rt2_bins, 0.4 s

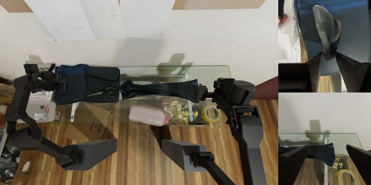R 350 -349 285, 77 1 -64, 0 -100 -1, 85. L 414 491 77, 24 -3 -97, -2 -100 3, 24. Camera 135 -37 861, 30 2 -95, 0 -100 -2

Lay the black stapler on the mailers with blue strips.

0 128 128 128 128 128 128 3 106 72 119 129 127 121 255
